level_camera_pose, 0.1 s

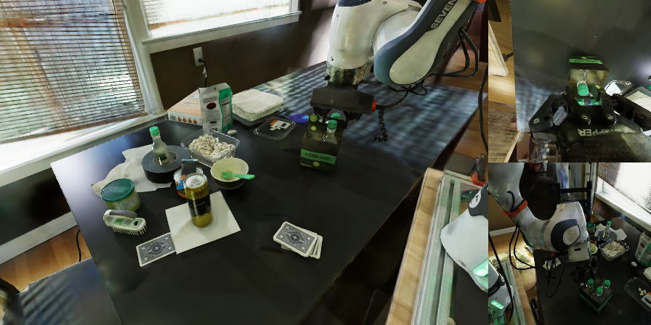R 256 360 658, 14 94 31, -92 0 39, 58. Camera 526, -2 60 80, 100 4 0
R564590415514594531408500539058

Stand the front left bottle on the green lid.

R563591416514594531408500540058
